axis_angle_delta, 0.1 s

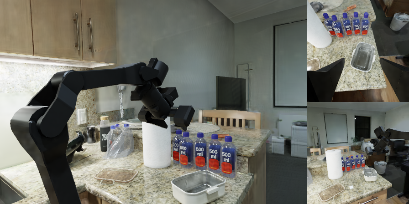R 370 8 273, 73 -4 -68, -5 -100 -1, 72. Camera -169 -341 400, 78 62 -7, 62 -78 -4

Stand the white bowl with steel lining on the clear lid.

position: 4.0 1.5 -3.8; rotation: -0.08 0.73 -0.68 8.3; gripper: 6.0
